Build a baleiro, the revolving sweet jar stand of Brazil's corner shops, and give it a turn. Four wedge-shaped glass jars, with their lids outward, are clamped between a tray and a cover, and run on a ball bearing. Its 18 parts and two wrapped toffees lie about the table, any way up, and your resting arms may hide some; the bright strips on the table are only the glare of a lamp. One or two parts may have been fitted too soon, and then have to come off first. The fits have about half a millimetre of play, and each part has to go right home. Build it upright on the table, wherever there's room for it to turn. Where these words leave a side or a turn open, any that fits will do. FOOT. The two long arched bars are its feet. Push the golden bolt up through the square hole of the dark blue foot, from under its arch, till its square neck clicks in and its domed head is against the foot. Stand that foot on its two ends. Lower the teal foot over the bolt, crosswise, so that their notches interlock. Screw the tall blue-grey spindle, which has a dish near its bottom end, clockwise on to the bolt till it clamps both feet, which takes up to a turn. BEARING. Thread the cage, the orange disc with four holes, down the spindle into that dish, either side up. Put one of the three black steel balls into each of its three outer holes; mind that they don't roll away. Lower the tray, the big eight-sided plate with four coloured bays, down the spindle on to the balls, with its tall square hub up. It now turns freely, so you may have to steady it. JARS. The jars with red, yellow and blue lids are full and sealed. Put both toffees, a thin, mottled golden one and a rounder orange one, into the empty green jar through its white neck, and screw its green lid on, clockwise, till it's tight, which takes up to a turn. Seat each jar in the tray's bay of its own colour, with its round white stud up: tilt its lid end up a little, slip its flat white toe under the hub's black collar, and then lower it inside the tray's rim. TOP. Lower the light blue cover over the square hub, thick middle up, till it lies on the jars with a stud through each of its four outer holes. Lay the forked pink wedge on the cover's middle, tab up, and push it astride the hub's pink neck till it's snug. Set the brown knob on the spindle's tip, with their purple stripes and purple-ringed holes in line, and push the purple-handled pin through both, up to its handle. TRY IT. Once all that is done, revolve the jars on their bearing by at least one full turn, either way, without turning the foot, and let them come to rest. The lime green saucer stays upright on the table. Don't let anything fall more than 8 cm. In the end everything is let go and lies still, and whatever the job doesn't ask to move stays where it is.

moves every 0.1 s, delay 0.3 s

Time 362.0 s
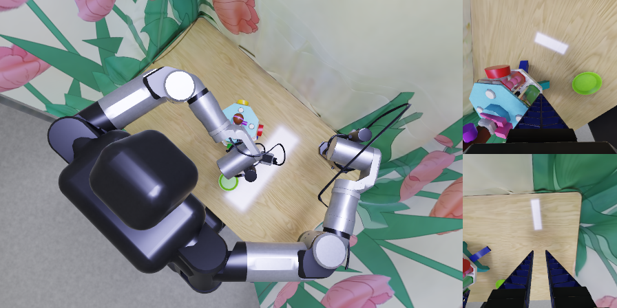C583 R589767280511599513573501431027e555686217 L508780289510597521475523406000e464687321

L468502509493503493500
L469501515492503491500e452506543
L470502516493502492500e452508537
L475502516492501491500
L478501523492501488500
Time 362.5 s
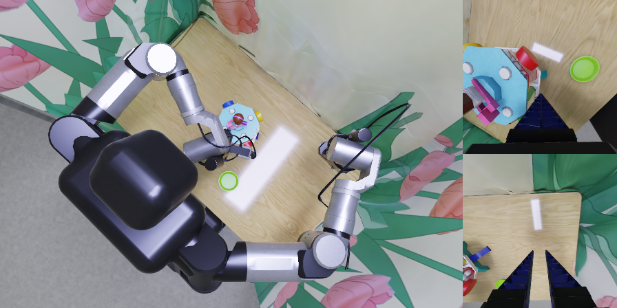C583 R589767280511599513573501431027e555686217 L494780296526596511475518405000e449686338

L480502521494500490500
L484503522495500490500
L490502528495500487500
L490503525496498490500
L496503524494499494500e460498501
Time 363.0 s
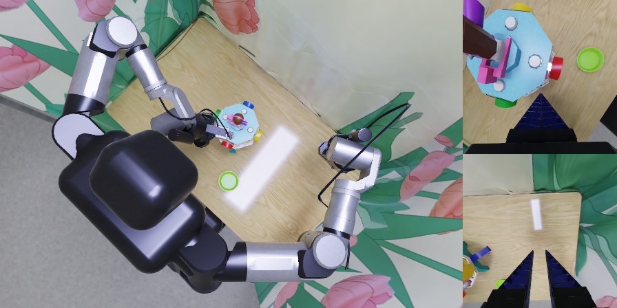C583 R589767280511599513573501431027e555686217 L486780306546589499476512404000e421686352

L503501529492500494500
L506500537493498494500
L511501532495499499500
L517502532497499503500
L521499530499500502500
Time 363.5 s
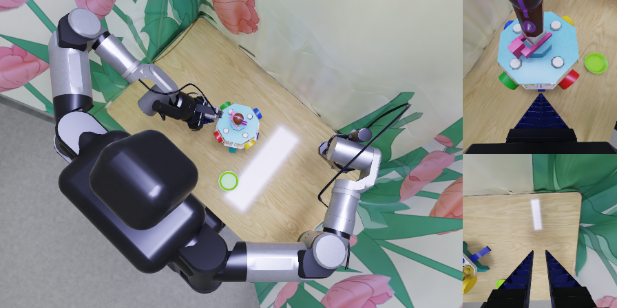C583 R589767280511599513573501431027e555686216 L485780320558581489478503403000e402683354

L523500527503500506500e527494500
L528500524506501510500e535500498
L526497515505502506500
L514487515504501503500
L503481514503501505500
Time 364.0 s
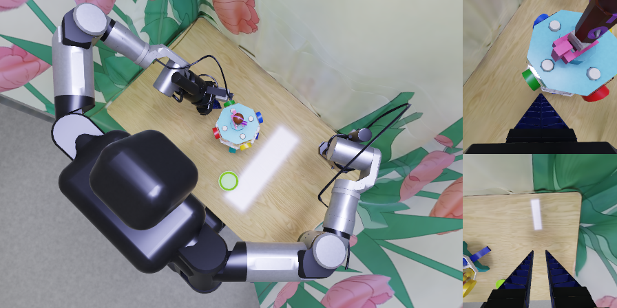C583 R589767280511599513573501431027e555686216 L494781332549587489477500403000e409677354

L494468516503501503500e484486501
L484461516e468485501
L488476507
L497493499
L500499497
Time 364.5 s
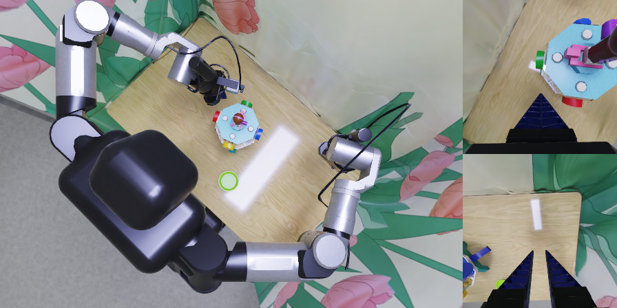C583 R589767280511599513573501431027e555686216 L494769340544589492475504403000e412673354

hold
hold
hold
hold
hold
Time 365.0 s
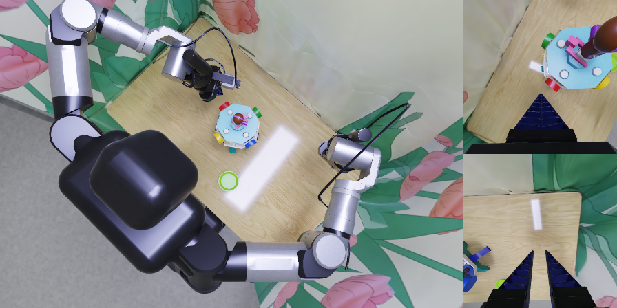C583 R589767280511599513573501431027e555686216 L493767340544589492475504403000e408671354

hold
hold
hold
hold
hold
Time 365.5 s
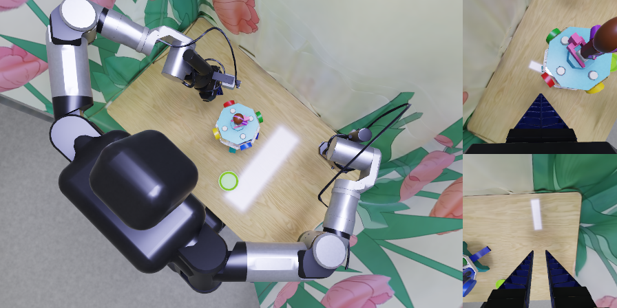C583 R589767280511599513573501431027e555686216 L493767340544589492475504403000e407670354

L496491501500500500540
L491483502500500500540
L495487503500500499530
L499496501500500500510
hold
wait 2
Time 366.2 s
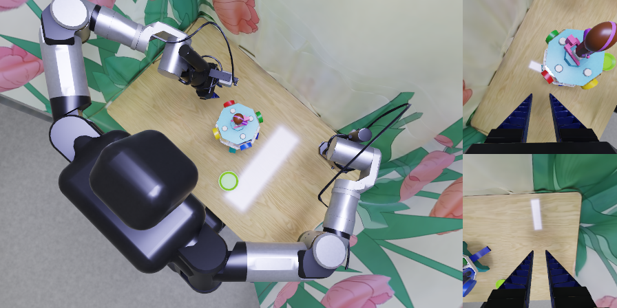C583 R589767280511599513573501431027e555686216 L491763340544589492475503403039e405668353

hold
hold
hold
hold
hold
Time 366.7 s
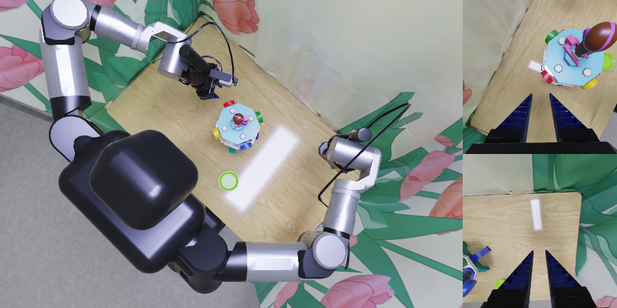C583 R589767280511599513573501431027e555686216 L491763340544589492475504403039e405668353

hold
hold
hold
hold
hold
